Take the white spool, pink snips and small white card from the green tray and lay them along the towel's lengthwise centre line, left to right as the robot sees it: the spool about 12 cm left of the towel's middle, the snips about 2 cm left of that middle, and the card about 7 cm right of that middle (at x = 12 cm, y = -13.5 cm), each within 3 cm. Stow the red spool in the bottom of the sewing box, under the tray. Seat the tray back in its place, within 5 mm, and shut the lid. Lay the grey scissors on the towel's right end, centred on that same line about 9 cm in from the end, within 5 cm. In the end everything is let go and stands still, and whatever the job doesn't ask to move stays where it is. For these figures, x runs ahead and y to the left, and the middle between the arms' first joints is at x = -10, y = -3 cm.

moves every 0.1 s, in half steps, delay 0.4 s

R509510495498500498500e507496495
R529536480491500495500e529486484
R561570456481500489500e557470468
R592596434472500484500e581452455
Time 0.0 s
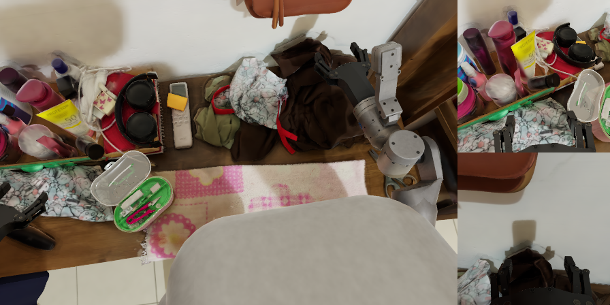C576 R557675353471527592595500530072e594665211 L405679278522556580597496475072e447652169

R613606413467498479500e600430450
R623604398463496477500e612408453
R623596390459492474500e616390464
R615580389459490474500e613376484
R600564391459486476500e606368505
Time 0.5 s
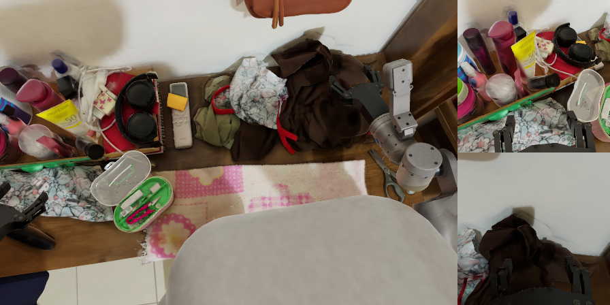C576 R573692341473545585595497531072e608655206 L405679278522556580597496475072e447652169

R579552398459482478500e593368527
R555540411460482482500e578378547
R531532422463482487500e562394561
R511528433467482489500e545412567
R498524443473482494500e531434563
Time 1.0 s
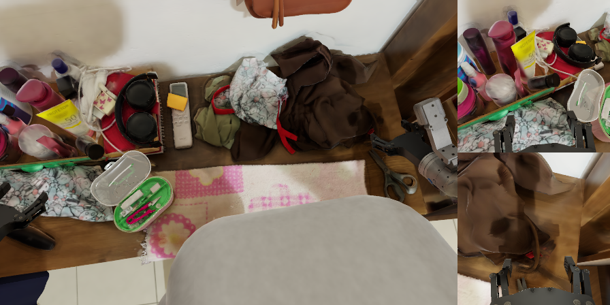C576 R599711314478576561590492542072e633629204 L405679278522556580597496475072e447652169

R492518458480486497500e519456551
R495512475488492498500e510474532
R499504490494496497500e504490515
hold
hold
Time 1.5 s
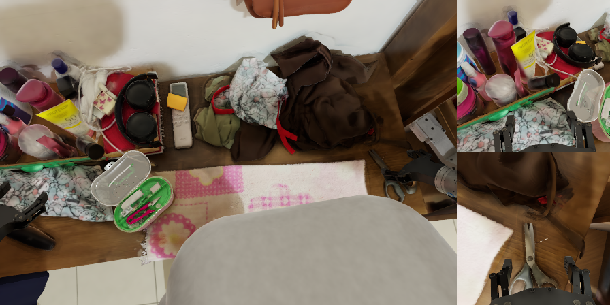C576 R601717299476590536583500556072e645608216 L405679278522556580597496475072e447652169

hold
hold
R500506502500502500460
R498512502500502500460
R497514504500500500472
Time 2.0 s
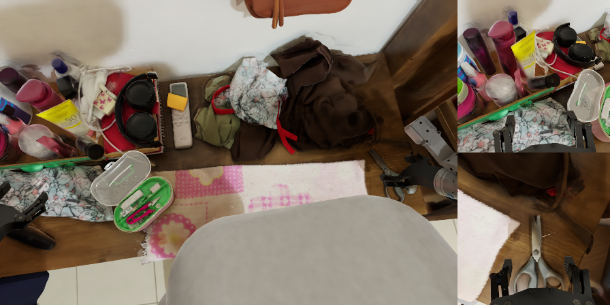C576 R601717298476591534582500557072e646606220 L405679278522556580597496475072e447652169

R497514504502500500491e497520495
R499514506e497522493
R497514506
R499514508
R499510506
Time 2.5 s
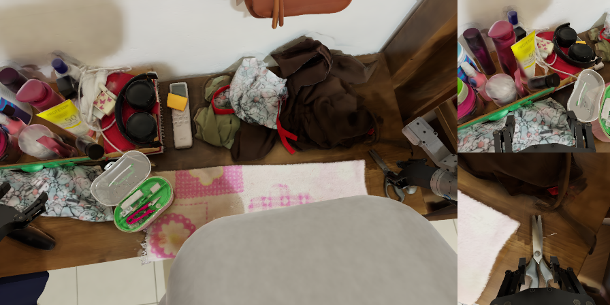C576 R600720298477591534582500557033e647607222 L405679278522556580597496475072e447652169

R499510504
R499512504
R499508504
R499506504
R499508504
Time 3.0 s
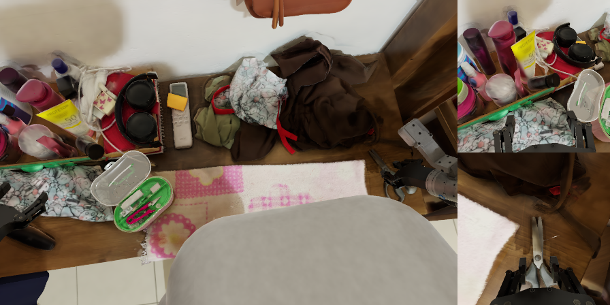C576 R600723298476591534582500557033e646609223 L405679278522556580597496475072e447652169

R502510502
R502510502
R501512504
R499512504
R500500500
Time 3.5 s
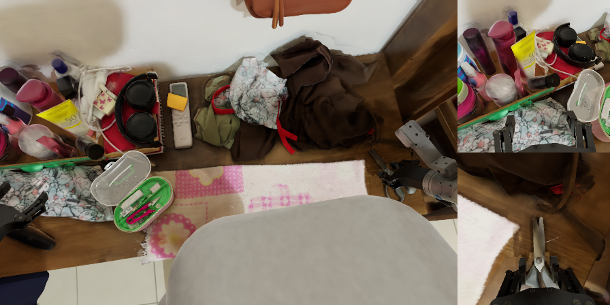C576 R600726298476591534582500557033e647610225 L405679278522556580597496475072e447652169

R500500500
R501496504
R499496504
hold
hold
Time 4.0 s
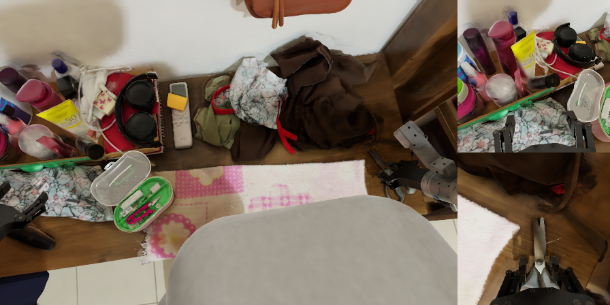C576 R599726298476591534582500557033e647610225 L405679278522556580597496475072e447652169

R498500498500500500468
R498500498500500500468
R500500500500500500480
R502500500500500500488
R502500500500500500488
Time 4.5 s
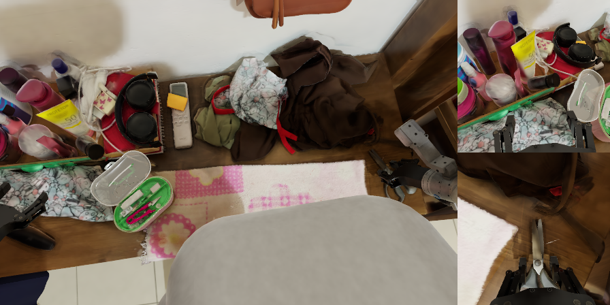C576 R599726299476591535582500557020e647610225 L405679278522556580597496475072e447652169

R502500500500500500488
R501482496
R499464494
R493450479
R491442466
R493464475
R497488492e492506471
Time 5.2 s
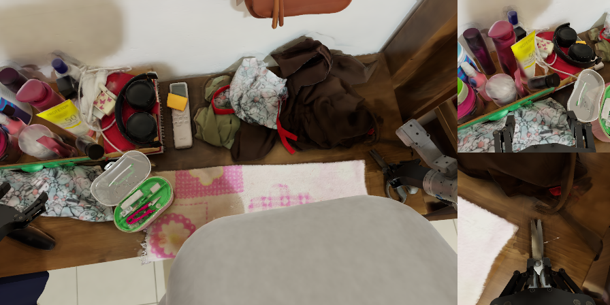C576 R599722299477591534582500557013e646609222 L405679278522556580597496475072e447652169

Re494510485
R495496503
R496498501
hold
hold
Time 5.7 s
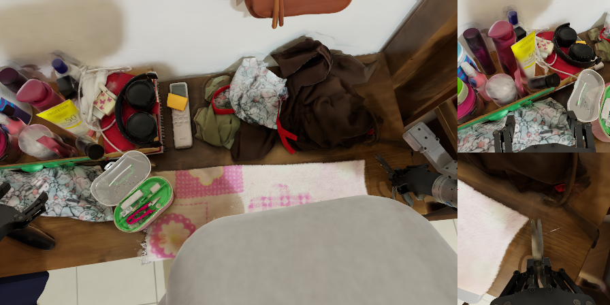C576 R599715294477591534583500557013e644608213 L405679278522556580597496475072e447652169

hold
R496500501e500502500
R485504504502502502490e500510502
R471510504503506505490e499518506
R455514504503508507490e499526510
R443518502501510506490e498534516
R435518503501510504490e497540522
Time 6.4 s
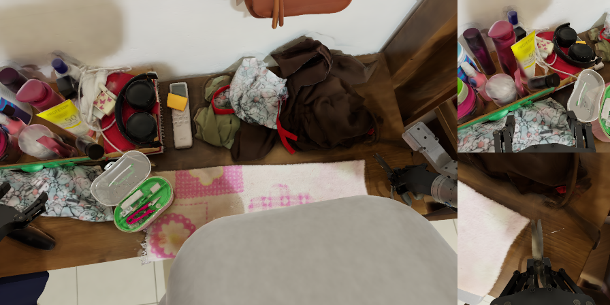C576 R597716294476591535583500556013e644610213 L405679278522556580597496475072e447652169

R430518498501508504490e496540526
R430516494499508504490e496538530
R435514491498508502490e496536532
R439512487498506500490e495534534
R448510483498502498490e496528532
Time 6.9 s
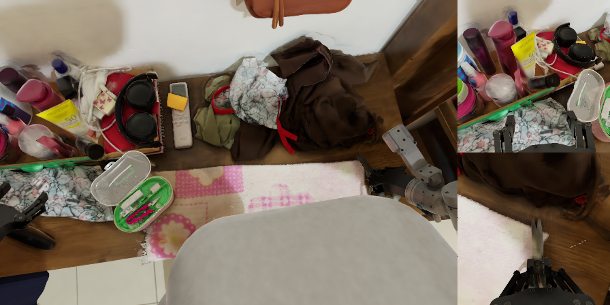C576 R584720295477589539588502548013e643617216 L405679278522556580597496475072e447652169

R458508482498500498490e496522530
R468506483497500495490e496518528
R478504487e497514524
R485502494e498508514
R494500497e499504506
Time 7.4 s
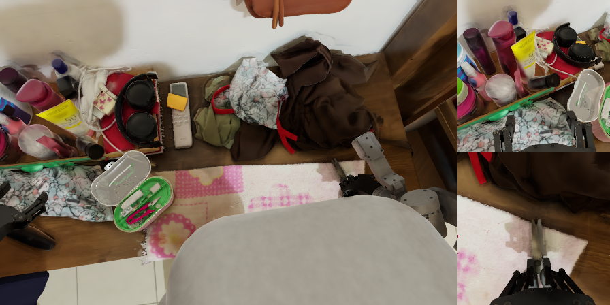C576 R571724291480590539590502543013e643624223 L405679278522556580597496475072e447652169

hold
hold
hold
hold
R502500500498502498524
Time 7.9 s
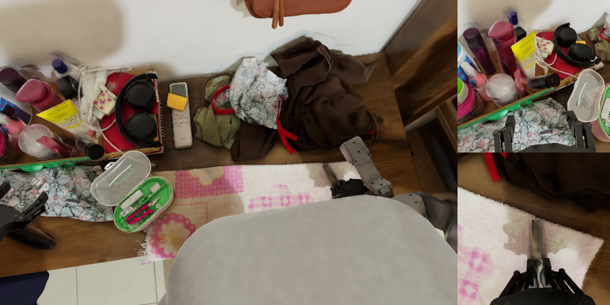C576 R568724289481591538590501544013e642627226 L405679278522556580597496475072e447652169

R500500500498502498524
R496500501500500500520
R500500500500500500505
hold
hold
hold
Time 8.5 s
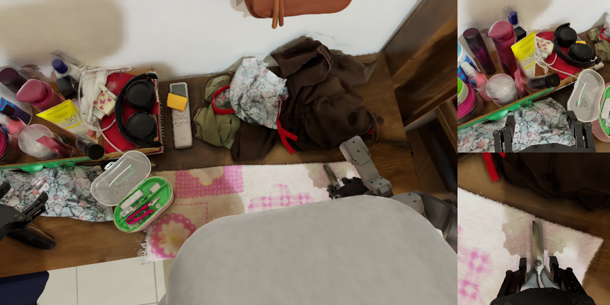C576 R568724289482591537590500543035e642627226 L405679278522556580597496475072e447652169

R502480500
R502458502
R511442524496498499500
R520440541492498499500
R528442562497498495500
R527450566497498493500
R518470545
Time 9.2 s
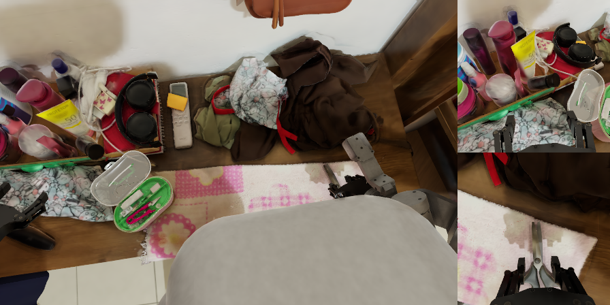C576 R569718289482592534591502542036e643623229 L405679278522556580597496475072e447652169

R509486525
R501498504
hold
hold
hold
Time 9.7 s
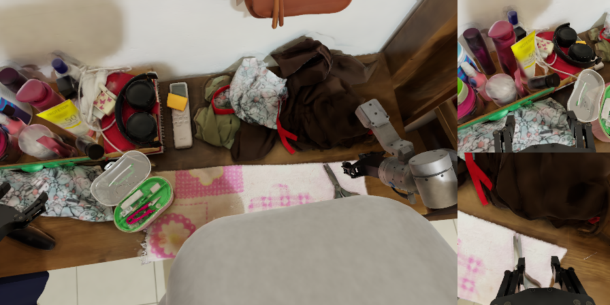C576 R573708300484594531590501543036e645618234 L405679278522556580597496475072e447652169

hold
L509504507498502502500e494498501
L533514523493510503500e480494501
L567528540489522507500e461488505
L600540548484534510500e444482508
L629550543482540512500e434476511
L648558527480544513500e429470514
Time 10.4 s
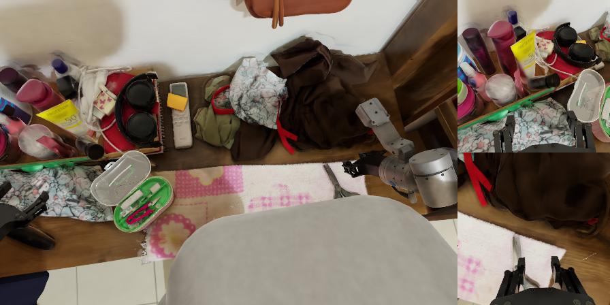C576 R574708300485594531590500543036e645618234 L407681280523558578596497473072e444651169

L655564502478546513500e427466518
L653562477480546513500e430464520
L637558457482542514500e438464522
L614548447484536512500e449468521
L586534450487528508500e461474519
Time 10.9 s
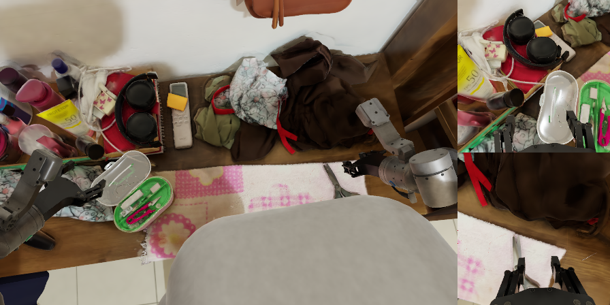C576 R574708300485594531590500543036e645618234 L438694288538572558583501444072e430645172

L551520465492516503500e476484511
L520508485498506502500e491492505
L505502495
hold
hold
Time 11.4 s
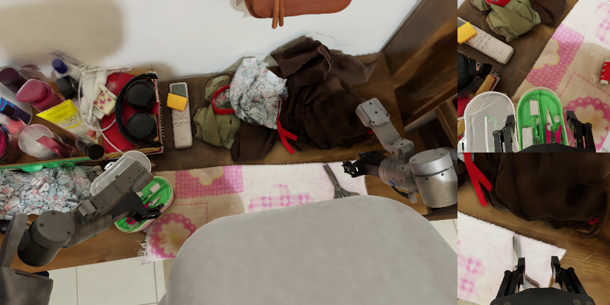C576 R574708300485594531590500543036e645618234 L462704278544582537565499424072e418638176

hold
hold
L504504503500502500460
L506506503500500500460
L503506505500500500460
L504508503500500500466
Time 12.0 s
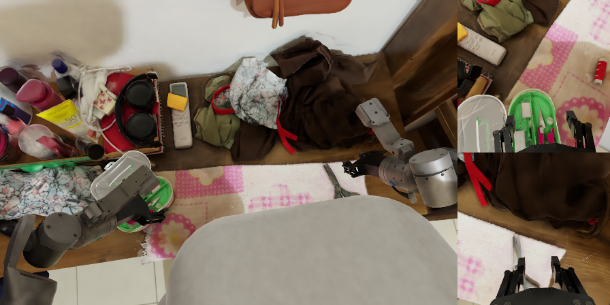C576 R574708300485594531590500543036e645618234 L463704278544582537564500423072e417638176

L504508503500498500478
L504508503500498500490
L504508503
L504508503
L504508503
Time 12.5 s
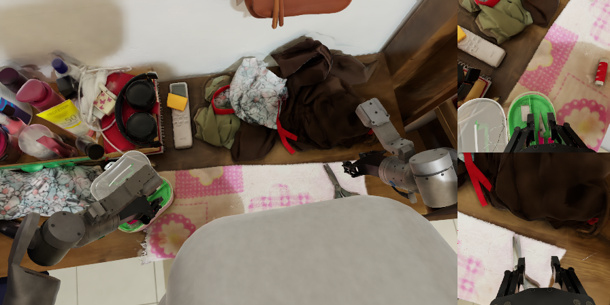C576 R574708300485594531590500543036e645618234 L464706278544582537564500423009e417639177

L503508505
L503508505
L504508503
L502508502
L502510502
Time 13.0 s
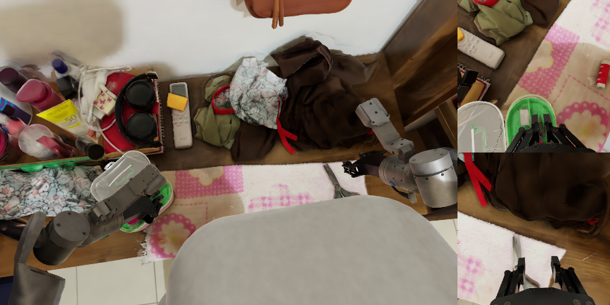C576 R574708300485594531590500543036e645618234 L466707279544582537564500423008e417640178

L500508502
L500508500
L500508500
L500506500
L500508502
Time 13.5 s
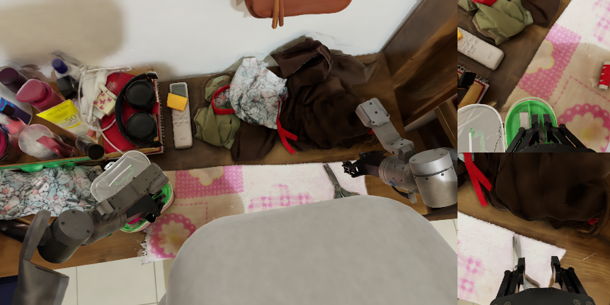C576 R574708300485594531590500543036e645618234 L466709280544582537564500423008e418641179

L500510502
L500508500
L500506500
L500508500
L500508500
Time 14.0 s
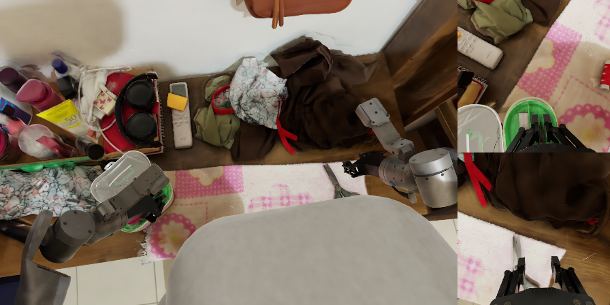C576 R574708300485594531590500543036e645618234 L466711280544582537564500423008e418641179

L500500500
hold
hold
hold
L498500498
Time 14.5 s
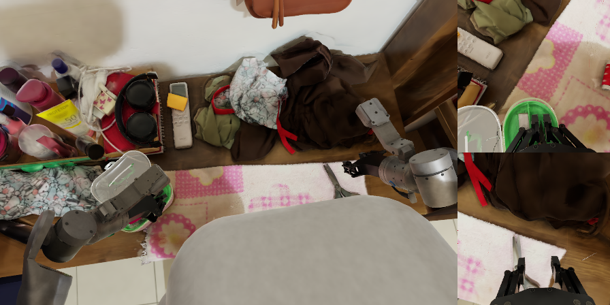C576 R574708300485594531590500543036e645618234 L466711280544582537564500423007e418641179

L495502495
L493502493
L493502493
L493502493
L493502493
L497502495
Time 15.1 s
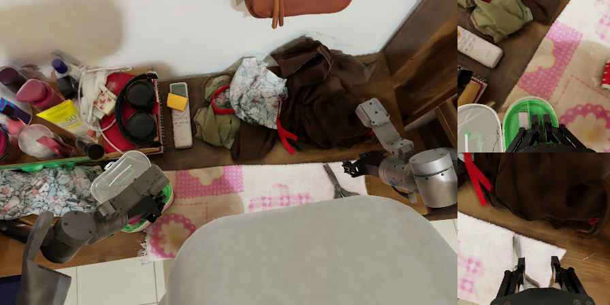C576 R574708300485594531590500543036e645618234 L466711279544582537564500424007e418641178

hold
hold
hold
L498502498500500500492
L498502498500500500492
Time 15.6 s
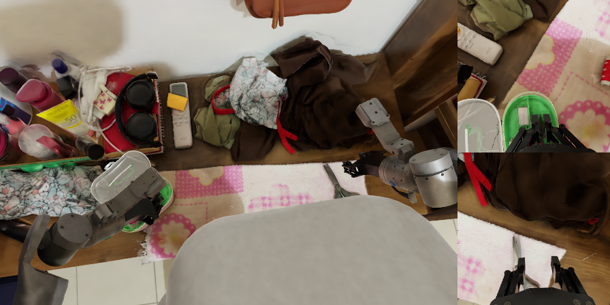C576 R574708300485594531590500543036e645618234 L465711278544582537565500424007e418640177

L498500500500500500496
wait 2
L502480500
L504462501
L530446504501504496496
L550444507499506492496
L569442512496512485496
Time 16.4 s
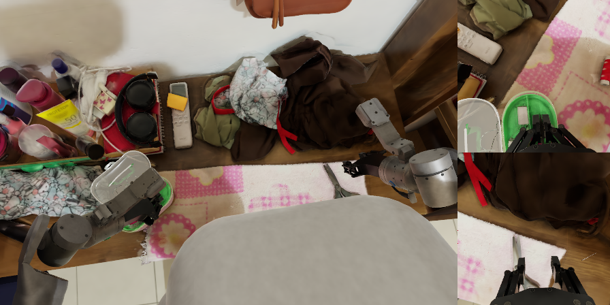C576 R574708300485594531590500543036e645618234 L464711278544582537565500424005e418640178

L577442511493518481496
L547462511497512490496
L515484508
L504496503
L502496502
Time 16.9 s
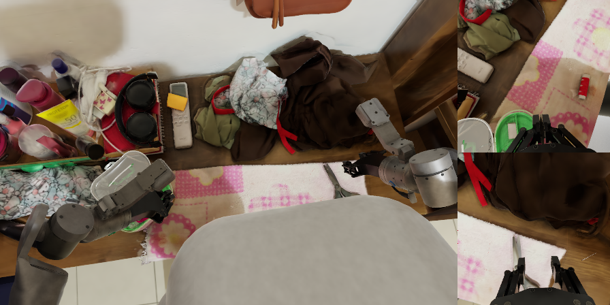C576 R574708300485594531590500543036e645618234 L477698278554579529559489420005e416642182

hold
hold
hold
hold
hold
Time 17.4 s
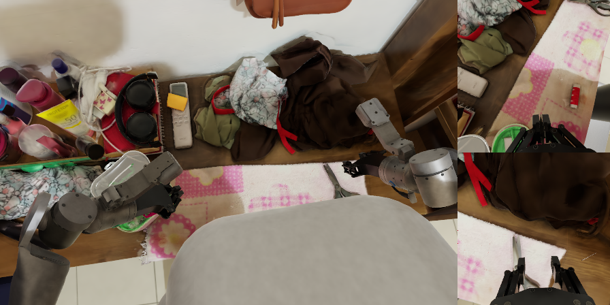C576 R574708300485594531590500543036e645618234 L479696279555578529557489419005e415644187

L504504501e502502500
L514512504500502498496e505512507
L527524508499502496496e510522516
L543534512497504493496e514534526
L557542512499508496496e519540537
L573546512501512496496e522544546
L588548508501518496496e522546556
L596550506500522498496e525546566
L599550502502526502496e524542572
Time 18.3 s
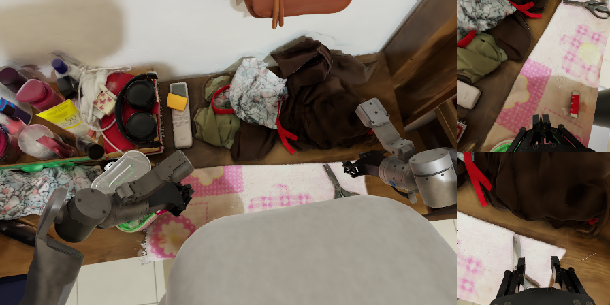C576 R574708300485594531590500543036e645618234 L486702281558577526554488417005e417650192

L599548498505528505496e526536576
L594544493507530507496e524530574
L583542487507530509496e522522572
L568538487509528509496e519516565
L552534489509524509496e516510557
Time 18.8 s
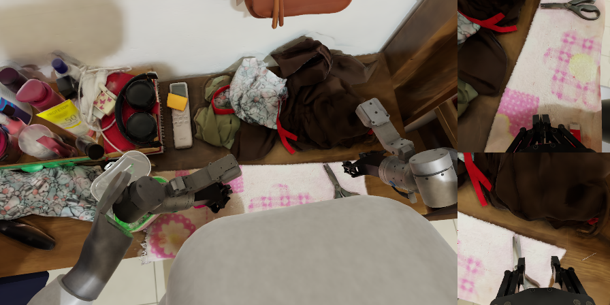C576 R574708300485594531590500543036e645618234 L509715282562577516537490407005e423659207

L538526491507518509496e512506542
L521516497505512505496e508504527
L508506499e505502511
hold
hold
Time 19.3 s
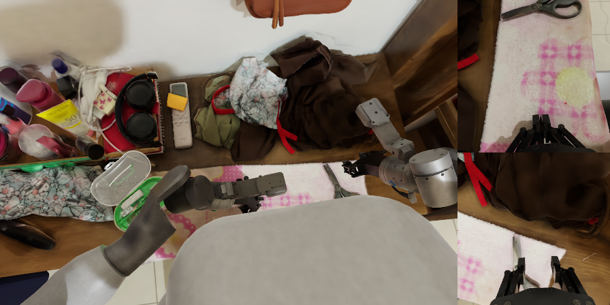C576 R574708300485594531590500543036e645618234 L525724279558581508515499401005e427663221

hold
hold
L502498500500500500540
L502496500500500500540
L492468499500500500540
L484442500500500500534
